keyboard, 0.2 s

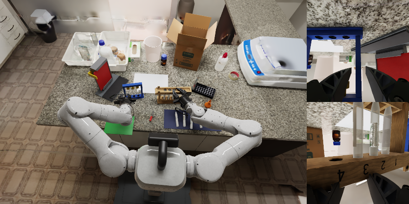R 171 932 706, -50 8 86, -86 0 -51, 31. L -195 976 685, -15 42 90, -99 0 -16, 37. Camera 1079, 1 84 54, 100 -1 0

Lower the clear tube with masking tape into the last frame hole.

L> x1
